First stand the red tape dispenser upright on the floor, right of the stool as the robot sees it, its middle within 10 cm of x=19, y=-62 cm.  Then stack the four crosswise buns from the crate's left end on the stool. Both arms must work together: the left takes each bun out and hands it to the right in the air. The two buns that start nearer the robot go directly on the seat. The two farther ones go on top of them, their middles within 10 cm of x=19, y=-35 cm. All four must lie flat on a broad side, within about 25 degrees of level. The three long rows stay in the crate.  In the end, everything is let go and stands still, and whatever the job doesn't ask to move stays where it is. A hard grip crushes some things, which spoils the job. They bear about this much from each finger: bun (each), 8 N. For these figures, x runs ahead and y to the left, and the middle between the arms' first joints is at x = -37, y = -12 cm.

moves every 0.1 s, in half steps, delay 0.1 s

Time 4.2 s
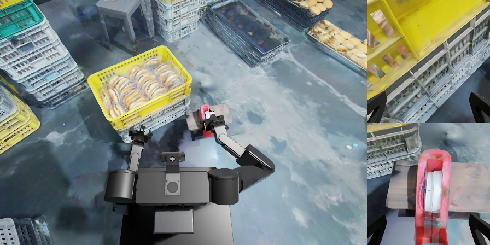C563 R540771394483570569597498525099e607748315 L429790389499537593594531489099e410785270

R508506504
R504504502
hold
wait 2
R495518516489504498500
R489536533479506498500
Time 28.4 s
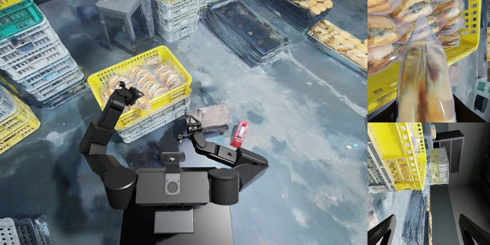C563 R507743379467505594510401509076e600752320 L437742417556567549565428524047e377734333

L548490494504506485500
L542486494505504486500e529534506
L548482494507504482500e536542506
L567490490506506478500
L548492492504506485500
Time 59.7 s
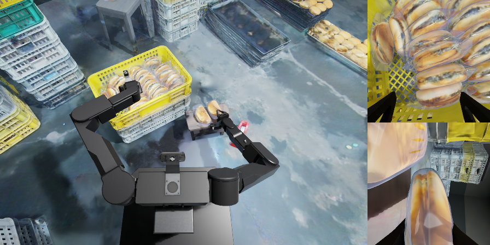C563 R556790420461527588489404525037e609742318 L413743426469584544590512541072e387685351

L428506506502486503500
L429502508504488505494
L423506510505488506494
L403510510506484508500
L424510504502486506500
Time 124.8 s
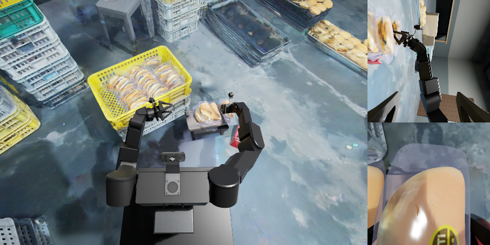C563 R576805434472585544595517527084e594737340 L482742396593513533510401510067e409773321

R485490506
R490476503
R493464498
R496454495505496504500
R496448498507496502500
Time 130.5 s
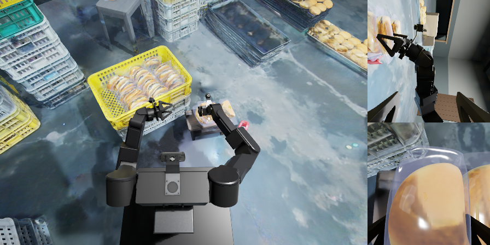C563 R535792421473587542595517526084e591745337 L482742396593513533510401510067e409773321

R505504504
R505504504
R505504504
R505504504500500500494
R507502502500500500494
R506502501
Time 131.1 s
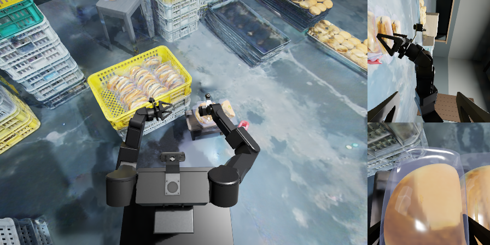C563 R535792422474587542595516526079e591745337 L482742396593513533510401510067e409773321

R506500501
R506502501
R504500502
R506500501
hold
hold
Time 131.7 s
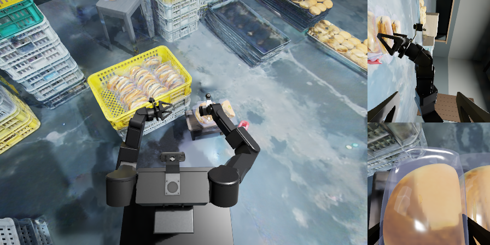C563 R535792422474587542595516526078e591745337 L482742396593513533510401510067e409773321

hold
R500500500500500500504
hold
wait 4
R500500500500500500495
R500500500500500500495
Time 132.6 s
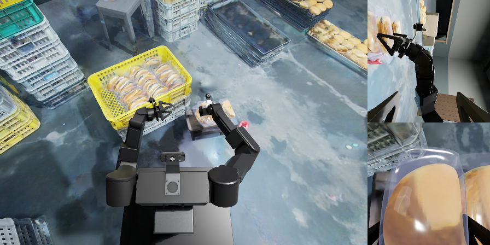C563 R535792422474587542595516526080e591745337 L482742396593513533510401510067e409773321

hold
hold
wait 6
R499500498500500500504
hold
hold
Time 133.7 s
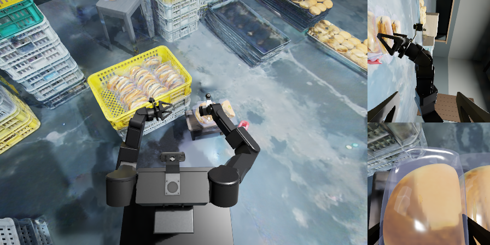C563 R535792422474587542595516526080e591745337 L482742396593513533510401510067e409773321

hold
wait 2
R499500498500500500495
R500500500500500500495
hold
hold
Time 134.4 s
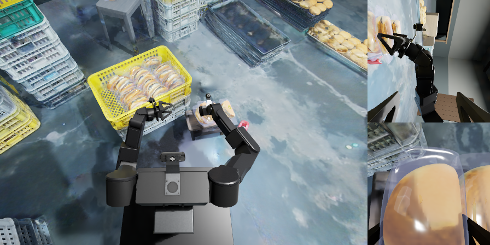C563 R536792422474587542595516526077e591745337 L482742396593513533510401510067e409773321

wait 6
R500492500499504498500
R502482499498506497500
R496480498501516492500
R494480499502524486500
R475486493501522487500
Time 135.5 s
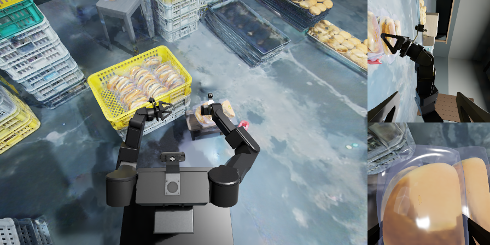C563 R541792421488590542599509509077e590745339 L482742396593513533510401510067e409773321

R465486496502520489500
R468486497502522489500
R479488498501524487500
R477496499500514490500
R480504503501508494500
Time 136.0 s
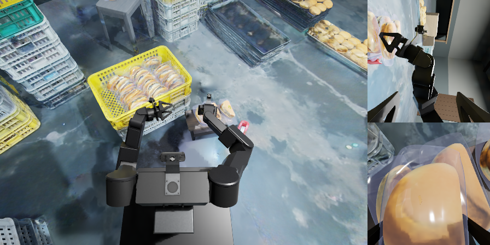C563 R538791420508590542599497487077e583746343 L482742396593513533510401510067e409773321

R490504503
R498506504
R500506503e499490508
R497508502e499490508
R502504503
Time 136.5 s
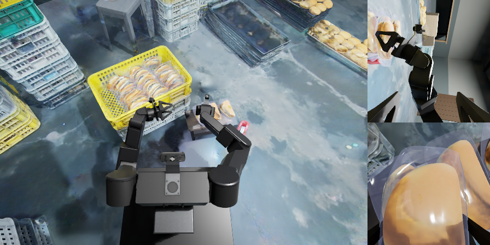C563 R536792420509590542599497485077e581746345 L482742396593513533510401510067e409773321

R504504502
R504504502
R504504502
R504504502
R503502500
hold
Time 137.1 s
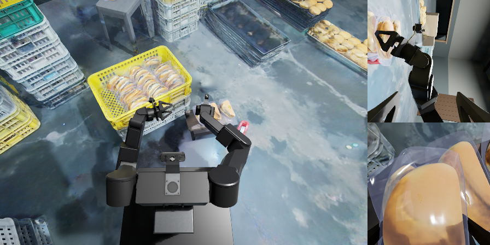C563 R536792420509590542599496485077e580745345 L482742396593513533510401510067e409773321

hold
R500502500499500498504
R500500500
R500500500500500500509
R498496501503500500507
R498496501
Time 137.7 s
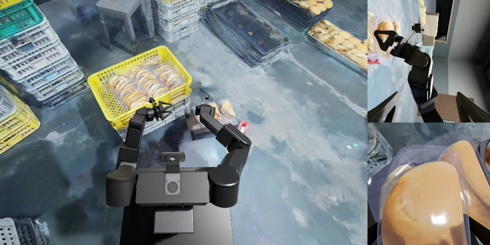C563 R537793420510590542599495485086e580745345 L482742396593513533510401510067e409773321

R497498500
hold
hold
R497498500500500500507
R500498500500500500507
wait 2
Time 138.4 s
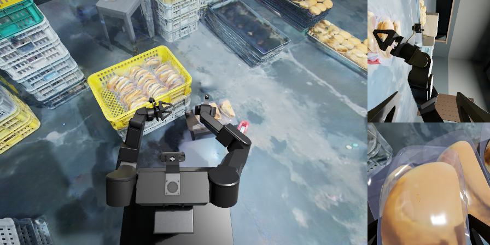C563 R537793420511590542599495485092e580745345 L482742396593513533510401510067e409773321

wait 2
R499490496
R497480490
R494472489
R500468493
R501450487502498499507
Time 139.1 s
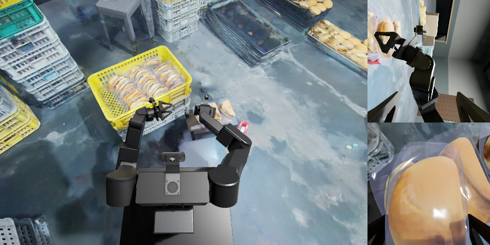C563 R536790418510591541599496484092e582744345 L482742396593513533510401510067e409773321

R497434480502498499507e526444518
R522434493506490505500e552448496
R551442505510484510500
R557472500506496511500
R558500502503494510500
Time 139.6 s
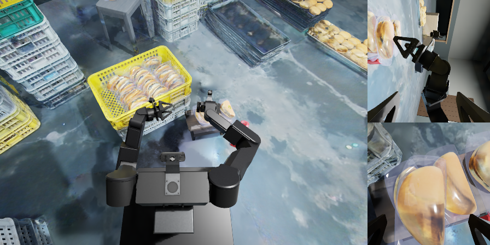C563 R544775417504589546599501489098e592735343 L482742396593513533510401510067e409773321

R549512506502484516500e550500453
R581510512503492515500
R580506511502502506500
R571512512500500510500
R562516514502488516500
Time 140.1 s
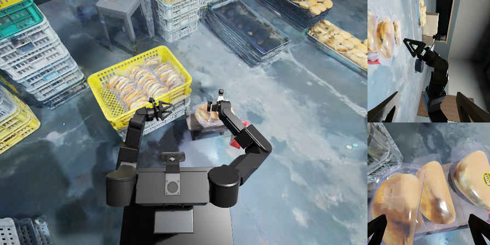C563 R551776420484586548599515506098e603734333 L482742396593513533510401510067e409773321

R597518518502494513500
R591518512499504506500
R579520513499502508500
R565520514502490516500
R591526515499496513500
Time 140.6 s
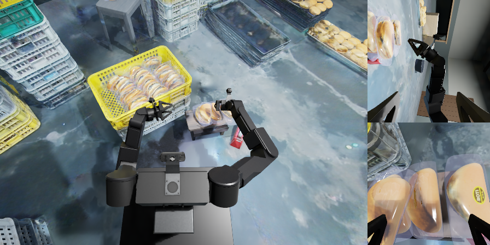C563 R563777424467580549594527520098e608733328 L482742396593513533510401510067e409773321

R592526510498504507500
R568532507498504507500
R542534506499498508500
R541538505499502508500
R534532505499502508500
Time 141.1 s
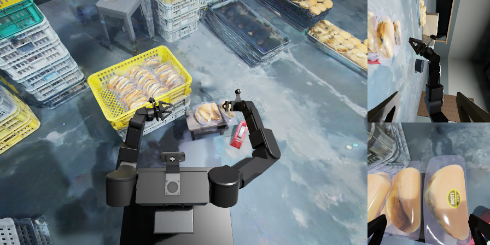C563 R578782426460577549592532523098e609732326 L482742396593513533510401510067e409773321

R520528503498500507500
R514526505498502504500
R511520504499500506500
R511518504
R514520505498502504500
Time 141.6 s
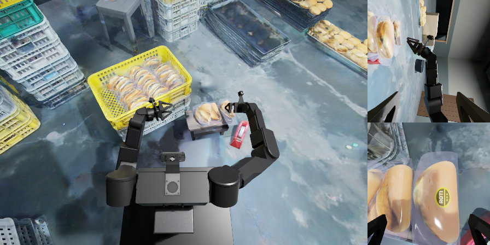C563 R581787426456576548590536525098e608733327 L482742396593513533510401510067e409773321

R512518503499500506500
R508512504
R505506506
R500500507
R498498507
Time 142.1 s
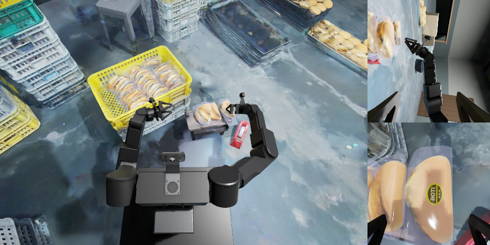C563 R583789425455575547589537526098e607733328 L482742396593513533510401510067e409773321

R498498504
hold
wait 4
R494516505501500502496
R490532510504500502500
R488546511501502502500
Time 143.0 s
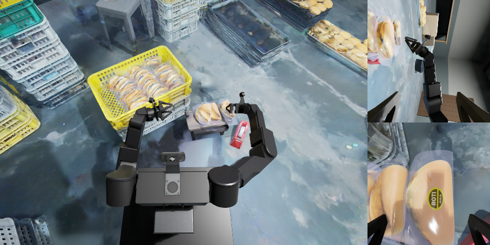C563 R581791428453573550588539527095e606734330 L482742396593513533510401510067e409773321

R490550507498502501500
R498534504
R501524504
R499518508
R492522509
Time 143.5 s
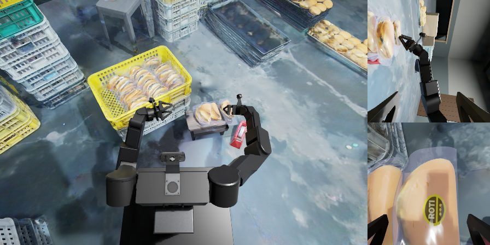C563 R579798430452572550588540526095e601737333 L482742396593513533510401510067e409773321

R490522507
R495518506
R499514506499502498493
R498514504499502498493
R494516502
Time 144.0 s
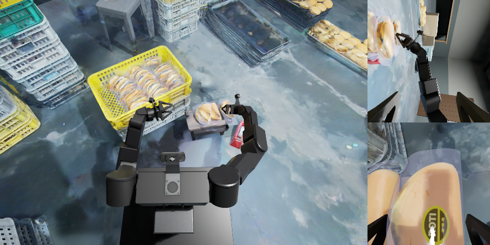C563 R577801432452572551588540525090e598737337 L482742396593513533510401510067e409773321

R497514502
R498508501
R502506499
R502504496500498497494
R500504497500498497494
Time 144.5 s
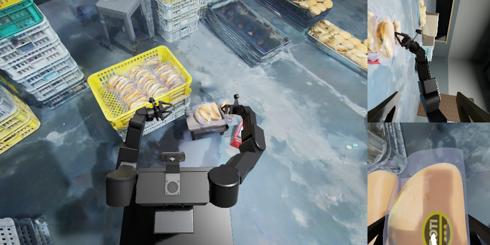C563 R576802433452572551588541525087e596738338 L482742396593513533510401510067e409773321

R502504496
R502504496
R502504496
R500504497
R502502496
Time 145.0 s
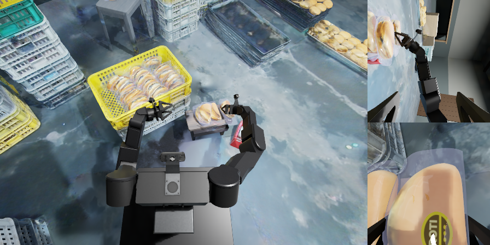C563 R576802433453572551588540525083e596738338 L482742396593513533510401510067e409773321

R502502496
hold
hold
R500500500500500500505
R500500500500500500505
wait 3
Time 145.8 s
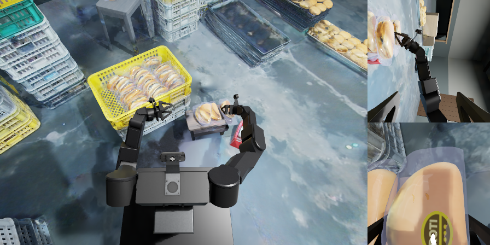C563 R576803433453572550588539526087e596738338 L482742396593513533510401510067e409773321

hold
R500498500500500500494
R500498500500500500494
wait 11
R500500500500500500504
hold
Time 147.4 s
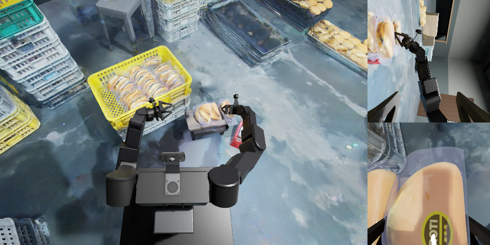C563 R576802433453573550588539526083e596737338 L482742396593513533510401510067e409773321

hold
hold
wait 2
R500500500500500500495
R500500500500500500495
hold
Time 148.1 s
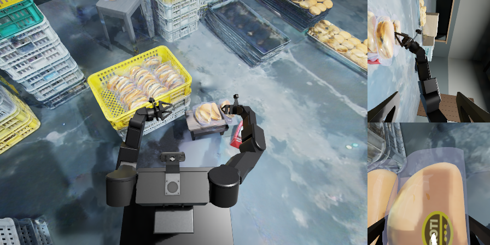C563 R576802433453573550588539526083e596737338 L482742396593513533510401510067e409773321

hold
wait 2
R500488500
R500476500
R497458500502502503500
R492452496504506505500
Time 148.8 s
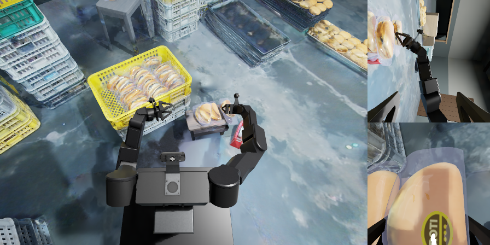C563 R577798433454573551589539523082e599737336 L482742396593513533510401510068e409773321

R479446488504506505500
R468442484505506506500
R447452479506506508500
R435466473505508506500
R429484471505504506500
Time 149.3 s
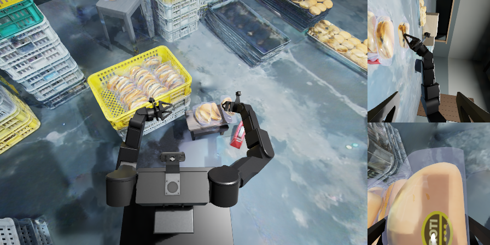C563 R573789430458572556590542513082e605738328 L482742396593513533510401510068e409773321

R435488473505502506500
R453490480504504505500
R470492490
R476494491501502504500
R482496493501506504500
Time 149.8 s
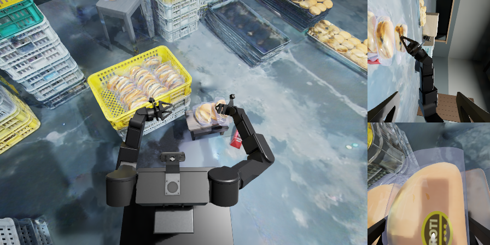C563 R563788425460570560589544509082e606742323 L482742396593513533510401510068e409773321

R474496489
R476498491501500504500
R477496492502502503500
R477498492502502503500
R473500490501500504500
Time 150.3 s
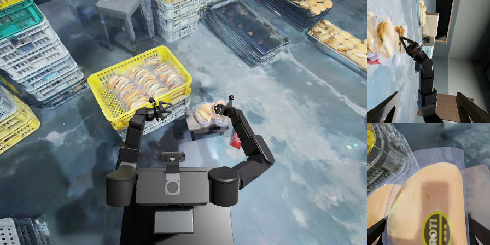C563 R559787423460568561589545507082e606743322 L482742396593513533510401510068e409773321

R481498494
R486498498
R488498501
R490500500
R490500500
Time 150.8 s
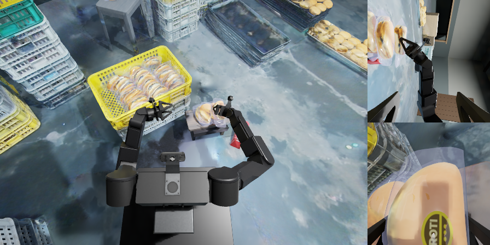C563 R558787422460568561589545507082e606744321 L482742396593513533510401510068e409773321

R490500500
R490502500
R490502500
R493500500
hold
hold
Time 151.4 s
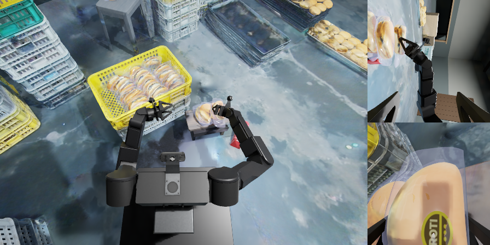C563 R557787422460568561588546507082e605744321 L482742396593513533510401510068e409773321

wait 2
R500504497501498502500
R501510494
R506518491501496502500
R506518491
R514520492497498500500
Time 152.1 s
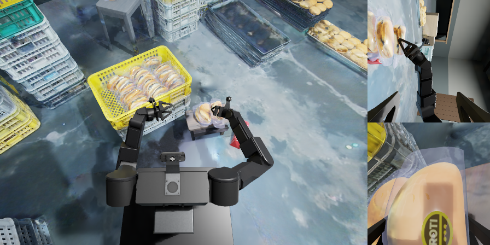C563 R555787421456565561587548512082e605745321 L482742396593513533510401510068e409773321

R516520495
R519520499
R519522499
R516522498
R514522499
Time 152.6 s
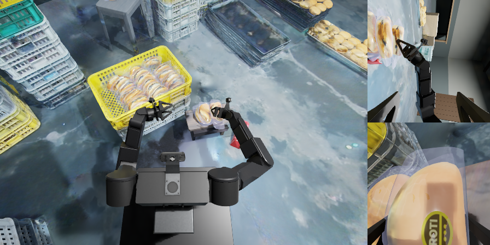C563 R555789420454565561586549513082e605745320 L482742396593513533510401510068e409773321

R512520499
R510516500
R509514498
R509514498
R509512498
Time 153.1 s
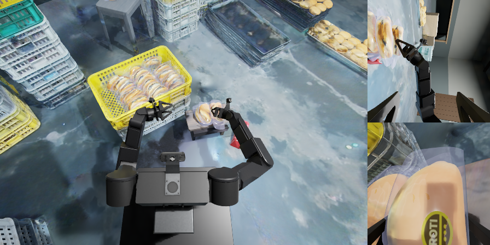C563 R556790421454565561586549513082e605745320 L482742396593513533510401510068e409773321

R506510498
R506508498
R503506498
R503506498
R503504500
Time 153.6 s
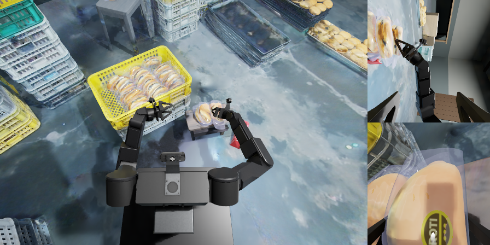C563 R556791421455565561587548512082e605745320 L482742396593513533510401510068e409773321

R502504499
hold
hold
hold
R502500499501500502507
